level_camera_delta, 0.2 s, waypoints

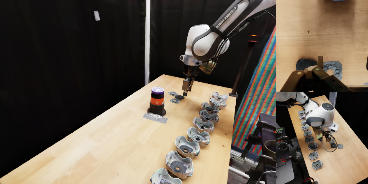R 281 356 686, 2 100 1, -58 2 -81, 68. Camera 442, 0 46 89, 100 0 0

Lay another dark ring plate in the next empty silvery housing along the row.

R490507565499498501499
